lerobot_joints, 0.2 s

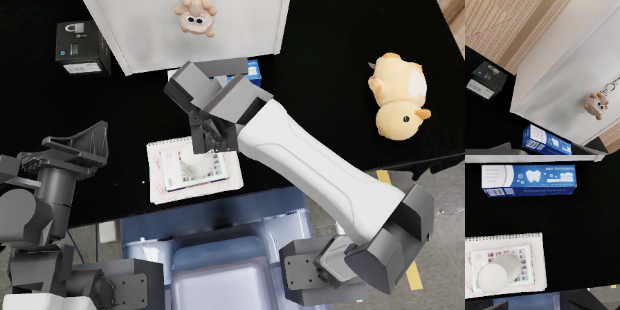R joints 42 91 88 -70 17 40, 246 -58 177, 40 -4 -91, -2 -100 3, 74. L joints -4 31 21 7 4 -40, 282 190 221, 99 -14 -4, -8 -76 65, 74. Camera 3 -48 830, 32 -2 -95, -11 -99 -2
{"right_j1.pos": 42.1, "right_j2.pos": 91.3, "right_j3.pos": 87.7, "right_j4.pos": -69.9, "right_j5.pos": 17.1, "right_j6.pos": 40.4, "right_grip.pos": 100, "left_j1.pos": -4.2, "left_j2.pos": 30.9, "left_j3.pos": 21.2, "left_j4.pos": 7.3, "left_j5.pos": 3.6, "left_j6.pos": -40.4, "left_grip.pos": 100}

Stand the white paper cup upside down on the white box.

{"right_j1.pos": 41.1, "right_j2.pos": 90.1, "right_j3.pos": 87.8, "right_j4.pos": -70.8, "right_j5.pos": 16.0, "right_j6.pos": 39.7, "right_grip.pos": 100, "left_j1.pos": -4.2, "left_j2.pos": 30.9, "left_j3.pos": 21.2, "left_j4.pos": 7.3, "left_j5.pos": 3.6, "left_j6.pos": -40.4, "left_grip.pos": 100}
